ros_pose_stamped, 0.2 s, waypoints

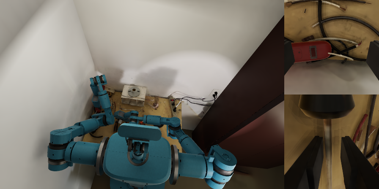R 415 234 21, 18 56 -81, 0 82 57, 17. L 453 366 175, 0 0 -100, -100 -3 0, 72. Camera -153 -16 1260, 57 4 -82, 10 -99 3
right_pose: {position: {x: 0.4148, y: 0.2343, z: 0.0211}, orientation: {x: 0.029, y: 0.950, z: 0.299, w: 0.085}}
right_gripper: {position: 0.0169}
left_pose: {position: {x: 0.4529, y: 0.3659, z: 0.1747}, orientation: {x: 0.718, y: -0.696, z: -0.002, w: 0.000}}
left_gripper: {position: 0.0718}

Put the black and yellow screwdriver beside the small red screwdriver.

right_pose: {position: {x: 0.4148, y: 0.2342, z: 0.0209}, orientation: {x: 0.029, y: 0.950, z: 0.298, w: 0.085}}
right_gripper: {position: 0.0203}
left_pose: {position: {x: 0.4528, y: 0.3659, z: 0.1747}, orientation: {x: 0.718, y: -0.696, z: -0.002, w: 0.001}}
left_gripper: {position: 0.0715}
